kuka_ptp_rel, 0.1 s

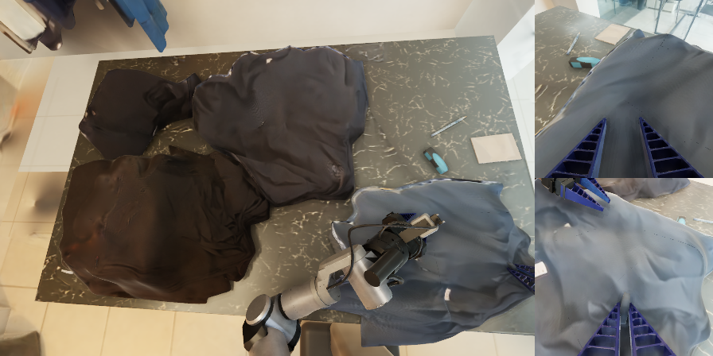R joints 11 -37 -39 -111 -97 88 -153, 301 -328 90, 52 67 -53, 80 -60 1, 13. L joints -36 21 -36 -117 29 62 82, 413 -110 105, 51 -70 -50, -81 -59 0, 42. Camera 296 205 896, 29 13 -95, 4 -99 -13

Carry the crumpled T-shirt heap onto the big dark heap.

R: GRIP(0.0)
L: PTP_REL {A1 0.16, A2 -0.02, A3 -0.14, A4 0.36, A5 -0.10, A6 -0.50, A7 0.19}
L: GRIP(41.7)
